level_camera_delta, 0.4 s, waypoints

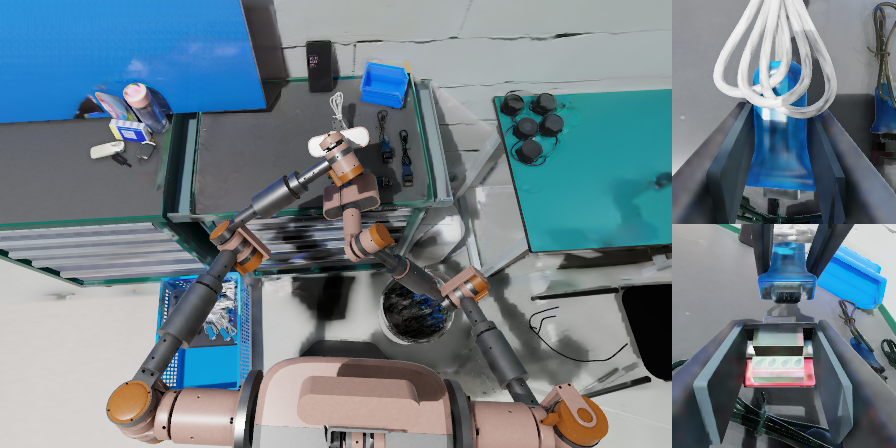R 31 913 545, -3 31 95, 92 -36 14, 30. L 20 892 609, 11 83 55, 97 -21 12, 24. Camera 1863, 0 93 38, 100 0 0

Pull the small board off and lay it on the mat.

R480502493492493506470 L488506504498520507476
